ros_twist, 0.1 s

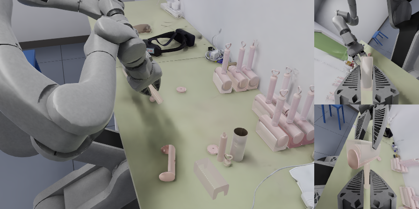R 423 13 122, 36 51 -78, 89 7 45, 21. L 383 84 184, 4 -94 -35, -59 26 -76, 46. Camera 161 -839 677, 26 78 -57, 95 -31 0

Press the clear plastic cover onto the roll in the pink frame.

right_twist: {linear: {x: 0.000, y: 0.000, z: 0.000}, angular: {x: 0.00, y: 0.00, z: 0.00}}
right_gripper: {position: 0.003}
left_twist: {linear: {x: 0.000, y: 0.000, z: 0.000}, angular: {x: 0.00, y: 0.00, z: 0.00}}
left_gripper: {position: 0.031}
